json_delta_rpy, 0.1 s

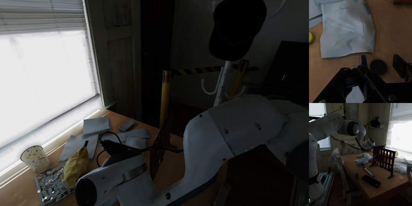R 641 340 47, 34 -66 -67, -89 -45 -1, 49. Camera 288 590 642, 59 -61 -53, -71 -70 3

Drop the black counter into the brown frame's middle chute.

{"arm": {"grip": 0.54}}
